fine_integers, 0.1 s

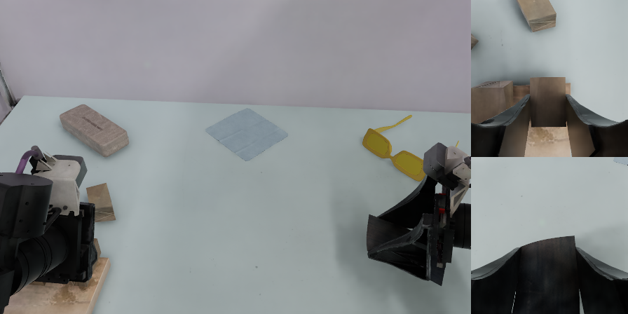R 337 -190 96, 33 90 -27, 94 -34 -1, 61. L 306 249 62, 78 -2 -62, -4 -100 -1, 38. Camera -34 7 565, 75 3 -67, 5 -100 1
33728,-18951,9623,-16973,-11800,-12781,6055,30628,24861,6204,28233,-577,13646,3811

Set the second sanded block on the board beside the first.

33712,-18930,9649,-16949,-11800,-12782,4294,30617,24871,5506,28404,-749,13335,0
